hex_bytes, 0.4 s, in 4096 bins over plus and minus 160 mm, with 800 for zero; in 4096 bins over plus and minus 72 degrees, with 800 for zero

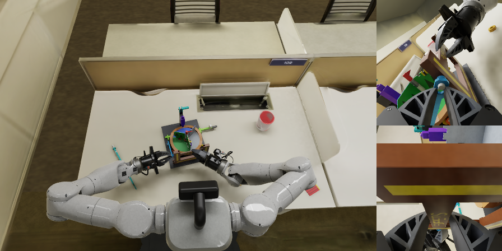R 37 1137 465, -86 0 51, 0 100 0, 24. L -84 1141 452, 89 20 41, 20 64 -75, 18. Camera 1272, 1 87 48, 100 -1 0

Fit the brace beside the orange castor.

800800800800800800FFF7F080780082A80A893FFF
